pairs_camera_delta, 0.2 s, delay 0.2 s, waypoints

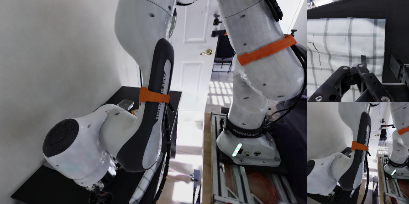R -111 304 492, 14 72 68, -48 65 -59, 45. Camera 552, -4 -84 -54

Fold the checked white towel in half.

position x=+4 y=+0 z=-1 rotation rx=-0.1 ry=+0.1 rz=+0.0 grip=-41
